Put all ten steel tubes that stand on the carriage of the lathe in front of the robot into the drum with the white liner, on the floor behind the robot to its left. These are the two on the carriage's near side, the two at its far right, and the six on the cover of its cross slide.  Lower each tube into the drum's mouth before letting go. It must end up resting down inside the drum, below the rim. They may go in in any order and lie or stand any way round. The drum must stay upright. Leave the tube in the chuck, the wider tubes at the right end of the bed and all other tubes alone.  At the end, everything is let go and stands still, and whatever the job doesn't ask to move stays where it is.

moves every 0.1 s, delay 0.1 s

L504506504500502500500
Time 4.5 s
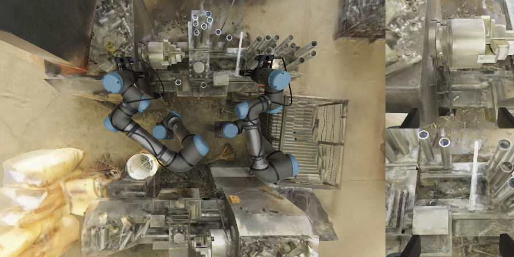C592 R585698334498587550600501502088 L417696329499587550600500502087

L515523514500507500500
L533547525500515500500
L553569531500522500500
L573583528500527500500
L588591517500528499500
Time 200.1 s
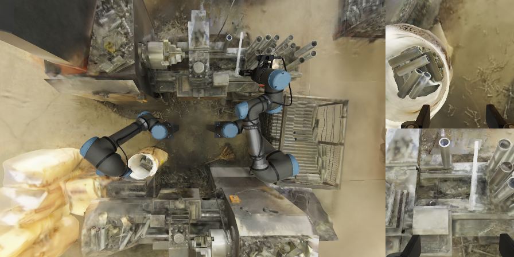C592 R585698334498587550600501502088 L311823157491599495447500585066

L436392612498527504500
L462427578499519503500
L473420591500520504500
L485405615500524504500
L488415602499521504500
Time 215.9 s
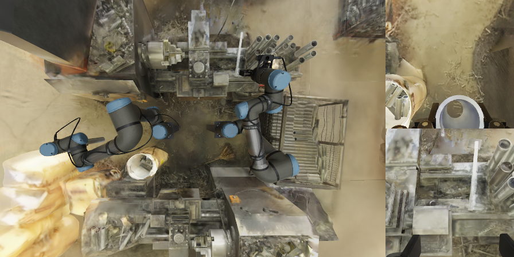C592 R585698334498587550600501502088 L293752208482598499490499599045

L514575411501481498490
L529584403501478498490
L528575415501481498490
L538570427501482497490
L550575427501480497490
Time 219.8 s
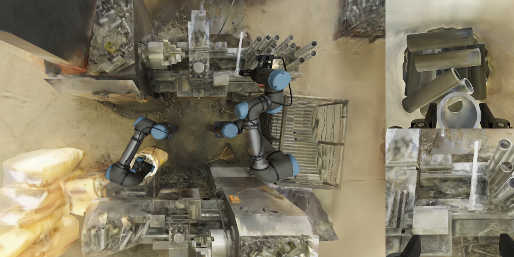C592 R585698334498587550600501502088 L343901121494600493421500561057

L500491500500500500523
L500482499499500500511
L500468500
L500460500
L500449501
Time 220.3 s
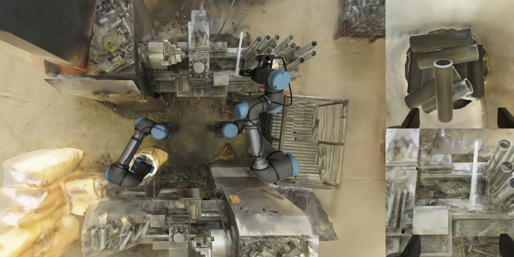C592 R585698334498587550600501502088 L343893121494600493421500561087

L500445501
L496442506500501500500
L493444510500503500500
L486448520500505500500
L482452525500507500500
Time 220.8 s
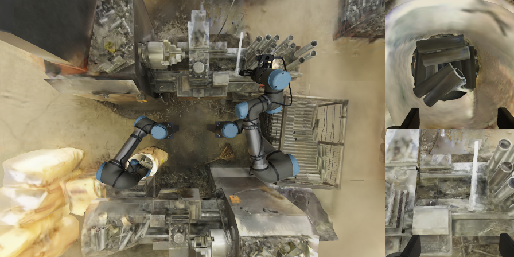C592 R585698334498587550600501502088 L341865124494600493423500564087

L478455531500508500500
L478456532500508500500
L477458533500508500500
L476458533500508499500
L479463529500508499500
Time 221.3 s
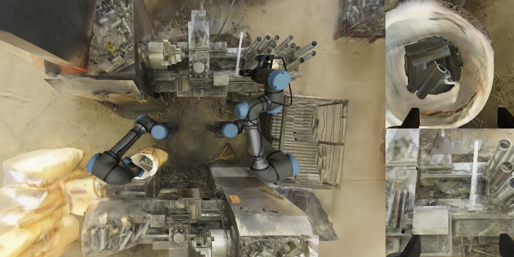C592 R585698334498587550600501502088 L330845138493600493431500573087

L482467526500507500500
L491482515500504500500
L496492507
hold
hold
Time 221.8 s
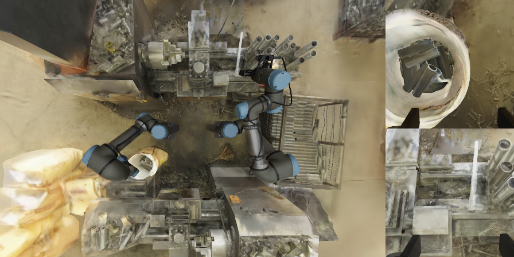C592 R585698334498587550600501502088 L325837144493600493436501577087

hold
hold
hold
hold
hold
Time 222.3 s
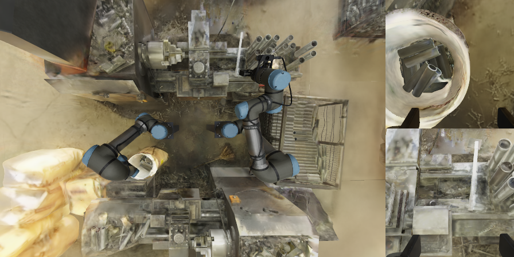C592 R585698334498587550600501502088 L325837144494600493436501577087

hold
hold
hold
hold
hold
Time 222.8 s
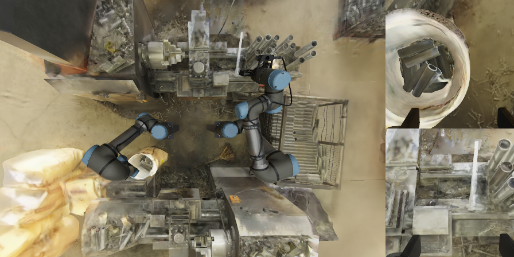C592 R585698334498587550600501502088 L325837144494600493436501577087

hold
hold
hold
hold
hold
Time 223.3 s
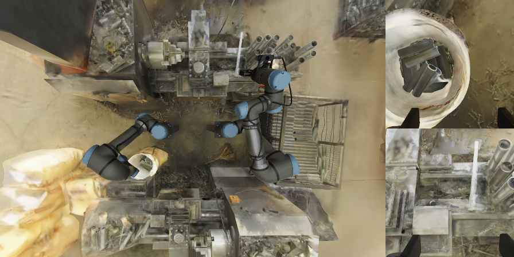C592 R585698334498587550600501502088 L325837144494600493436501577087

done
